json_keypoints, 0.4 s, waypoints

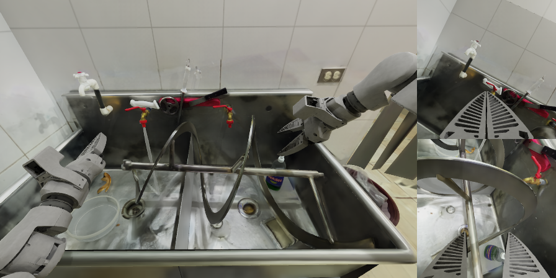R 543 -242 465, 45 35 -82, 89 -23 39, 83. L 508 380 521, 99 11 3, 8 -88 46, 0. Base. Camera 52 28 838, 81 0 -58, -1 -100 -1
{"right": {"points": [489.7, -283.9, 564.1, 497.7, -230.8, 445.2, 589.2, -254.2, 485.2]}, "left": {"points": [388.7, 367.2, 516.9, 508.7, 371.5, 525.4, 507.1, 389.1, 516.1]}, "base": [0.0, 0.0, 0.000]}

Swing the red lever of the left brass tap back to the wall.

{"right": {"points": [489.7, -284.0, 564.1, 497.1, -230.7, 444.9, 589.9, -254.4, 485.4]}, "left": {"points": [388.7, 367.0, 516.6, 508.7, 371.3, 525.1, 507.1, 388.9, 515.8]}, "base": [17.7, -8.7, -0.003]}
